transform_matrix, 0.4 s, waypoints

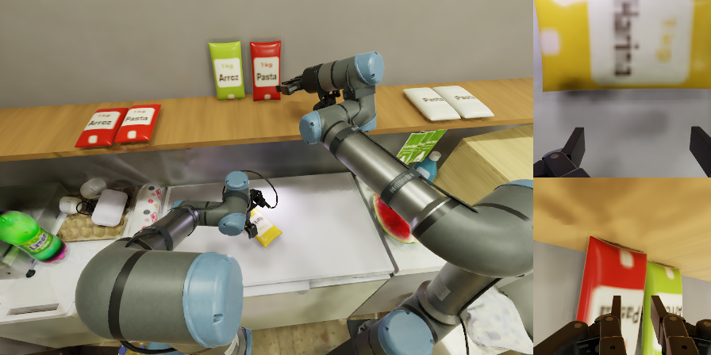R 670 -22 564, 61 64 -47, -73 69 0, 27. L 407 136 85, 0 0 -100, -75 -66 0, 87. Camera -97 59 973, 66 -2 -75, -4 -100 0
right matrix: -0.323 -0.726 0.607 0.670 -0.342 0.688 0.640 -0.022 -0.882 -0.001 -0.471 0.564; gripper: 0.027
left matrix: 0.657 -0.754 -0.001 0.407 -0.754 -0.657 -0.002 0.136 0.001 0.002 -1.000 0.085; gripper: 0.087

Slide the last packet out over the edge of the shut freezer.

right matrix: -0.325 -0.722 0.610 0.631 -0.339 0.692 0.638 -0.060 -0.883 0.000 -0.470 0.601; gripper: 0.066
left matrix: 0.656 -0.755 0.000 0.407 -0.755 -0.656 -0.002 0.135 0.001 0.002 -1.000 0.085
